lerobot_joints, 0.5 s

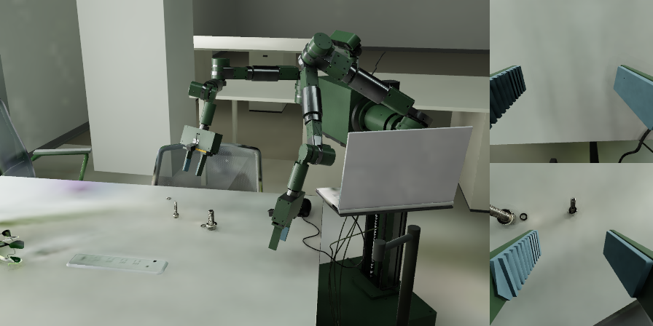R joints 3 84 5 -69 78 76 35, 606 -40 159, 36 20 -91, 50 -87 0, 60. L joints 147 -112 -54 -116 -95 -42 -49, 460 402 70, 27 -1 -96, -65 -74 -18, 86. Camera 1033 1675 827, -32 -88 -34, -94 34 0
{"right_j1.pos": 3.4, "right_j2.pos": 84.5, "right_j3.pos": 4.9, "right_j4.pos": -68.7, "right_j5.pos": 77.8, "right_j6.pos": 75.8, "right_j7.pos": 34.5, "right_grip.pos": 70, "left_j1.pos": 147.1, "left_j2.pos": -112.4, "left_j3.pos": -53.6, "left_j4.pos": -115.9, "left_j5.pos": -95.4, "left_j6.pos": -41.9, "left_j7.pos": -49.3, "left_grip.pos": 100}

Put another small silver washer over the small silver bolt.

{"done": true}
